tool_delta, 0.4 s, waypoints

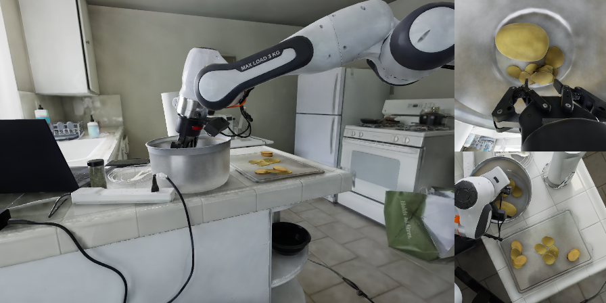R -149 193 689, -28 95 12, -25 5 -97, 69. Camera 243, -1 21 98, 100 3 0

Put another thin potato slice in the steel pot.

R505457417499505500501
